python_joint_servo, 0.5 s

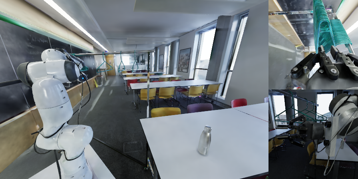R joints 42 -3 24 -106 135 153 -41, 690 -270 647, 99 -9 8, -9 -6 99, 24. Camera -514 35 732, 65 -70 -28, -74 -67 -3
arm.servo_j([0.737, -0.051, 0.413, -1.850, 2.358, 2.672, -0.723])
arm.gripper.move(0.024)

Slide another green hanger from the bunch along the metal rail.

arm.servo_j([0.772, 0.066, 0.448, -1.700, 2.399, 2.778, -0.814])
